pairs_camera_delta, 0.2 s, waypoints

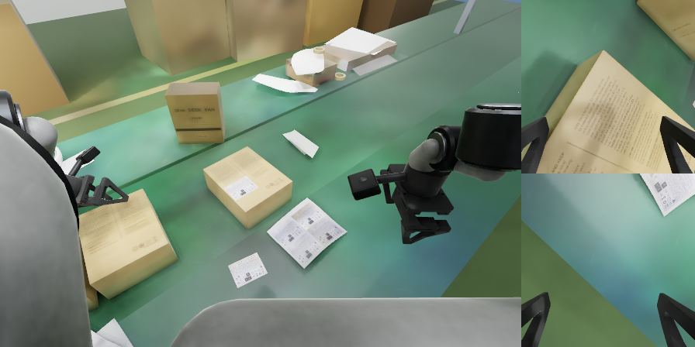R 259 83 479, 4 72 69, 4 -69 72, 89. L -379 66 670, 60 31 73, 79 -11 -60, 90. Base. Camera 637, -1 -70 -71

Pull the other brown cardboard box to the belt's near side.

R: position x=+0 y=+0 z=+0 | L: position x=+3 y=+5 z=-3 rotation rx=-0.5 ry=+0.0 rz=-0.6 grip=-1 | base forward=+0 left=+0 turn_left=+0.0
